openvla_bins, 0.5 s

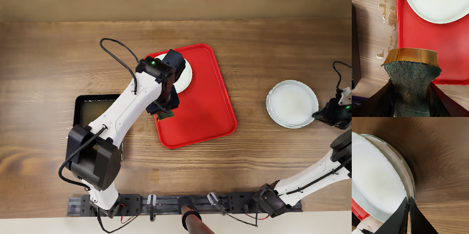R 516 -4 895, -38 8 92, 76 59 27, 3. L -42 -29 806, 1 31 95, 95 -31 9, 45. Camera 894, 0 -30 -95

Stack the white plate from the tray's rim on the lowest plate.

128 127 128 129 129 128 84 128 128 128 128 128 128 112
